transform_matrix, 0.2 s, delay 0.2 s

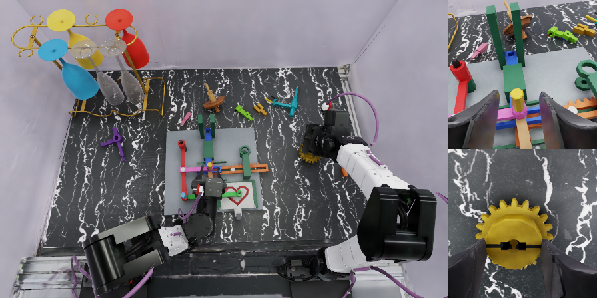R 382 -340 43, 47 -10 -88, -20 -98 0, 56. L 290 24 118, 99 -9 5, -9 -99 -8, 44. Camera 73 -3 839, 37 -2 -93, -2 -100 1
right matrix: 0.860 -0.205 0.468 0.382 -0.180 -0.979 -0.097 -0.340 0.478 -0.001 -0.878 0.043; gripper: 0.056
left matrix: -0.052 -0.090 0.995 0.290 -0.072 -0.993 -0.093 0.024 0.996 -0.076 0.046 0.118; gripper: 0.044

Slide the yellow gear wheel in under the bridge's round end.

right matrix: 0.830 -0.224 0.510 0.407 -0.200 -0.974 -0.103 -0.273 0.520 -0.017 -0.854 0.069; gripper: 0.015
left matrix: -0.183 -0.271 0.945 0.299 -0.173 -0.937 -0.302 0.027 0.968 -0.219 0.125 0.161
